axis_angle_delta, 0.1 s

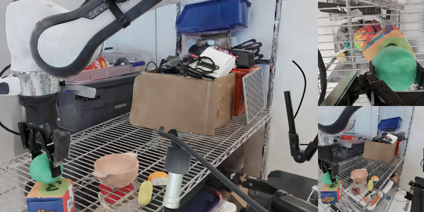R 705 176 124, 0 0 -100, -100 1 0, 58. Camera 148 540 447, 56 -78 -28, -81 -58 0

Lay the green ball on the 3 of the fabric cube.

position: -0.1 0.0 -0.2; rotation: 0.02 -0.06 1.00 0.4; gripper: 1.8
